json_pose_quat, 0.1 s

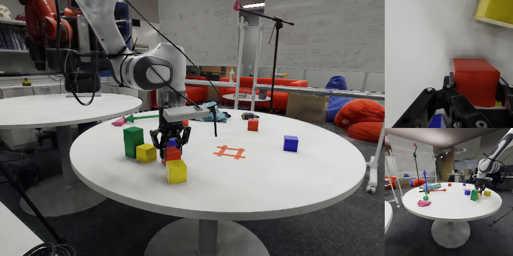R 560 -113 30, -1 0 -100, -92 38 1, 51. Camera 26 -580 333, 78 56 -28, 59 -81 1
{"arm": {"position": [0.560, -0.113, 0.030], "rotation": [0.003, 0.556, -0.831, -0.004], "gripper": 0.051}}

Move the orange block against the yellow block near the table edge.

{"arm": {"position": [0.553, -0.104, 0.049], "rotation": [0.000, 0.630, -0.776, 0.001], "gripper": 0.011}}
